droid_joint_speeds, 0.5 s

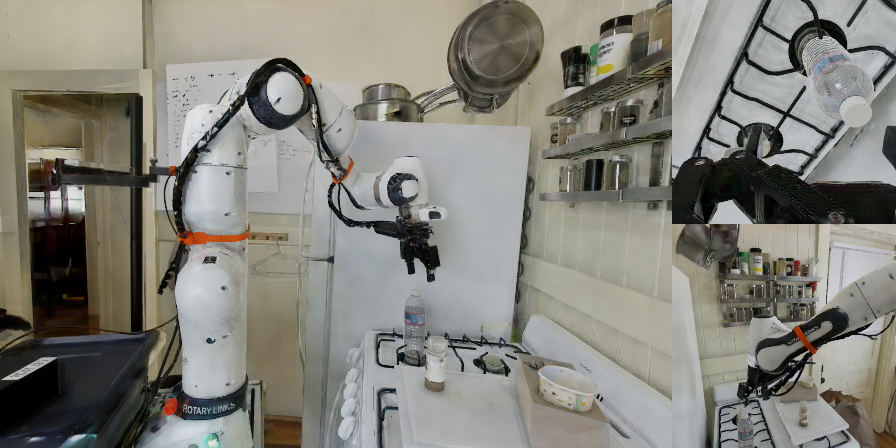R joints 1 -2 24 -124 -3 135 17, 531 243 236, 21 3 -98, -17 99 -1, 86. Camera 76 -618 456, 22 97 -8, 97 -22 5

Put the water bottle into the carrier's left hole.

[0.04, 0.07, 0.02, 0.11, 0.00, -0.08, 0.02, 0.00]
